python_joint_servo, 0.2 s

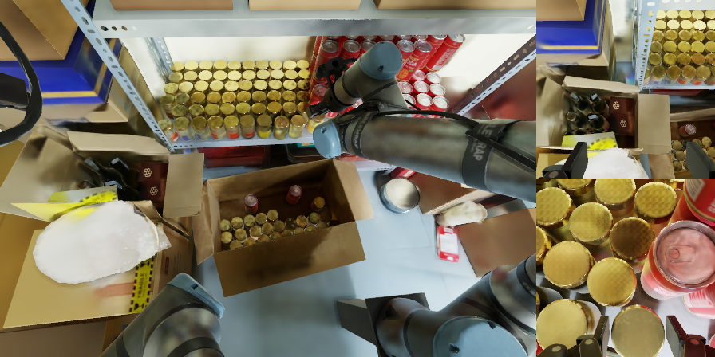R joints -67 -114 -112 -22 90 3, 643 -179 439, 38 14 -91, 34 -94 0, 55. L joints -45 -53 -110 -85 72 40, 374 367 794, 49 2 -87, 2 -100 -1, 87. Camera 148 58 1026, 41 -8 -91, -9 -100 4
right.servo_j([-1.171, -1.983, -1.948, -0.393, 1.567, 0.045])
right.gripper.move(0.055)
left.servo_j([-0.794, -0.930, -1.912, -1.485, 1.253, 0.693])
left.gripper.move(0.087)

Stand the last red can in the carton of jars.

right.servo_j([-1.169, -1.954, -1.943, -0.424, 1.565, 0.046])
right.gripper.move(0.057)
